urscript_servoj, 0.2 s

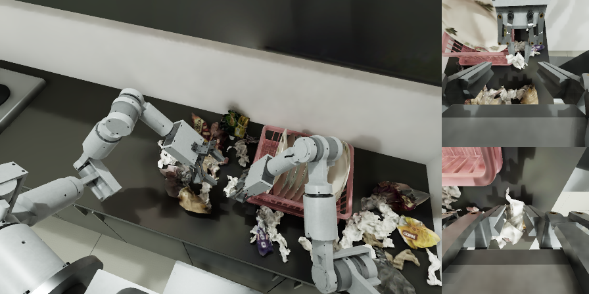R joints 147 -114 -80 -70 8 110 123, 392 68 151, -2 43 -90, -100 -2 1, 30. L joints 45 80 -70 -113 -58 103 14, 399 134 231, 7 -61 -79, -100 -5 -4, 72. Camera 15 -10 981, 53 18 -83, 33 -94 0
servoj([2.5604, -1.9952, -1.3898, -1.2211, 0.1452, 1.9254, 2.1449]) # right
rq_move(152) # right
servoj([0.7790, 1.3946, -1.2201, -1.9758, -1.0197, 1.7922, 0.2361]) # left
rq_move(6) # left

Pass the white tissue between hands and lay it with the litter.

servoj([2.5622, -1.9831, -1.4039, -1.2202, 0.1540, 1.9290, 2.1479]) # right
rq_move(255) # right
rq_move(0) # left
